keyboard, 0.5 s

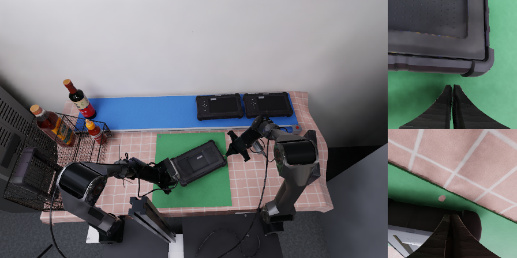R 137 919 423, -49 87 -11, 49 16 -86, 0. L -107 940 301, 55 84 3, 44 -26 -86, 0. Camera 965, -2 86 51, 100 2 0

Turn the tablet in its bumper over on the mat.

R> f13 s1 e1
